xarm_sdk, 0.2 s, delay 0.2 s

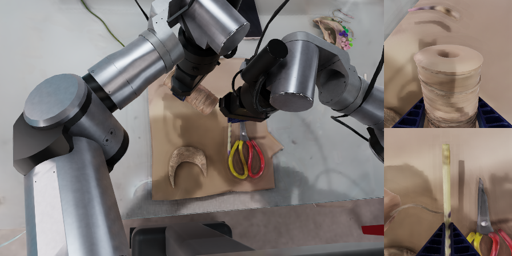R 333 -45 66, 5 4 -100, -12 -99 -5, 8. L 408 69 74, -3 -4 -100, 78 -63 0, 57. Camera 154 199 700, 23 -20 -95, -4 -98 20
right.set_servo_cartesian([332.6, -45.3, 65.8, -177.4, -2.3, -6.8])
right.set_gripper_position(66)
left.set_servo_cartesian([408.3, 69.2, 74.5, -179.8, 2.9, 50.9])
left.set_gripper_position(469)

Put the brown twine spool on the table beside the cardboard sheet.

right.set_servo_cartesian([352.1, -81.5, 73.6, -177.5, -2.5, -6.1])
right.set_gripper_position(0)
left.set_servo_cartesian([411.1, 118.1, 84.5, -180.1, 3.1, 46.3])
left.set_gripper_position(131)
